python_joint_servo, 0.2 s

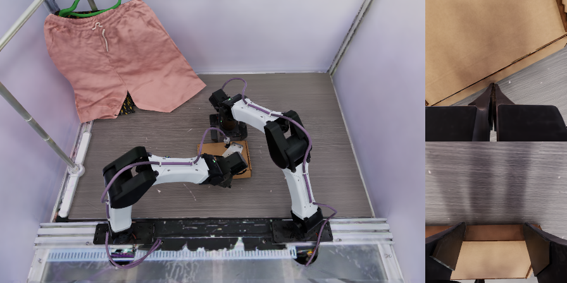R joints 33 125 96 -49 8 29, 366 -67 24, 24 1 -97, 7 -100 1, 85. L joints -66 109 67 -24 -20 -37, 193 -45 22, 46 -21 -86, -42 -91 0, 0. Camera -170 -9 944, 50 0 -87, -1 -100 -1
right.servo_j([0.582, 2.190, 1.674, -0.848, 0.134, 0.504])
right.gripper.move(0.085)
left.servo_j([-1.159, 1.904, 1.166, -0.424, -0.348, -0.650])
left.gripper.move(0.000)

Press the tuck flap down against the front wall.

right.servo_j([0.580, 2.197, 1.687, -0.863, 0.126, 0.498])
left.servo_j([-1.157, 1.931, 1.207, -0.432, -0.353, -0.632])
